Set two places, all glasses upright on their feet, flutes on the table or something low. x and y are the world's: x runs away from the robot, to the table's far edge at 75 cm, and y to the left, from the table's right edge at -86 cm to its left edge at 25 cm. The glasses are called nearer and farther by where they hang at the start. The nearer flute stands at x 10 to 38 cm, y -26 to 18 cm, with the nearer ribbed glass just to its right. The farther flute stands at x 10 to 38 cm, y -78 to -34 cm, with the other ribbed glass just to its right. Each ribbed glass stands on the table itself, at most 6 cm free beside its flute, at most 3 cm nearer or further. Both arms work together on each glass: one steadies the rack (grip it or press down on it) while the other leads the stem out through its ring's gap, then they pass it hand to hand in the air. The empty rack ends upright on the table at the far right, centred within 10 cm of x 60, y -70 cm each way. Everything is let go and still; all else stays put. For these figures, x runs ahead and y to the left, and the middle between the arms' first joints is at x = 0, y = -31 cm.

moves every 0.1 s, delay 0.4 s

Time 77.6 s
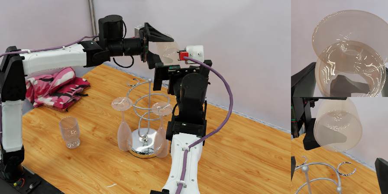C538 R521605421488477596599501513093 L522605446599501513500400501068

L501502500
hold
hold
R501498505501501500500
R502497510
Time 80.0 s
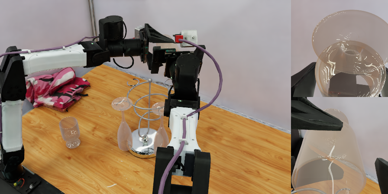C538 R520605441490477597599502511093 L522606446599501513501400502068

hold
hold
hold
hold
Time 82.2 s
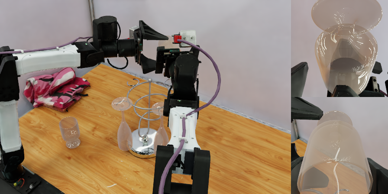C538 R522606442491478597600501509067 L513605445599502514502400498092

R533541441467512509490 L493537492545500523500
R531537436468513509490 L487539494545502527500
R530539436468514509490 L481538495544502529500
R530540438468515510490 L476534495543503532500
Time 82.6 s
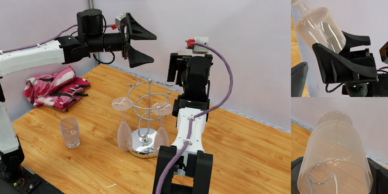C538 R535619437502503600600508498067 L507603442598504518511407464092

R529537438468515510490 L472531493542504533500
R527533437469515510490 L470527491541506533500
R526530436470515510490 L468526491539506533500
R524531437471515510490 L470523490535506530500
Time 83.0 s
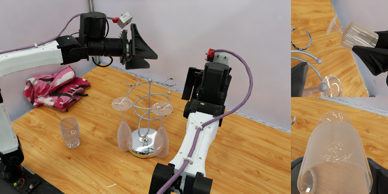C538 R548632420517535592597514478067 L505613441596519521528434430092

R523535437470515511490 L474518490531506526500
R522539438469515512490 L479514490524505520500
R522541437468515513490 L482510491518504515500
R521540436468515514490 L486507493511502510500
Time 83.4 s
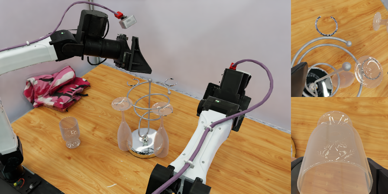C538 R559642402528561574588514455067 L500617437591534525535473410092

R521538436468515514490 L488505494506501507500
R520535438470515514490 L491504496503500505500
R519534440471514514490 L492505496501500505500
R516532453478511511490 L492504496500499504500
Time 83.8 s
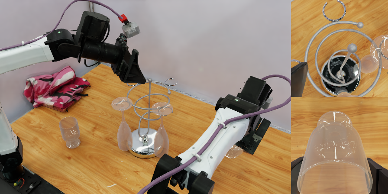C538 R569654384532582548576508436067 L497619434587541527531496405092

R514530465484508508490 L493504496500499504500
R504526478490503506490 L493503496500500503500
R496525486493500506490 L494502496
R489522489494498506490 L495500498
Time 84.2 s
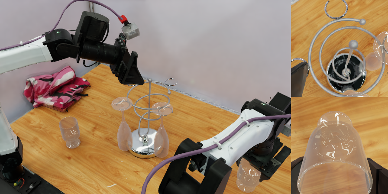C538 R579666368527594519562498421067 L496619434587541528531499405092

R486519490494498507490 L497500499
R488513491495498506490
R489508492496498505490 L501502500
R489507492496498505490 L501502500
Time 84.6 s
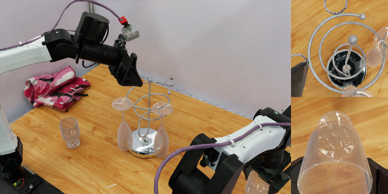C538 R582672364526596512558495419067 L494620433586543528531500405092

R489507491496498505490 L501502500
R488507491496498505490 L501502500
R488507491496498505490 L501502500
R489506492496498505490 L501502500
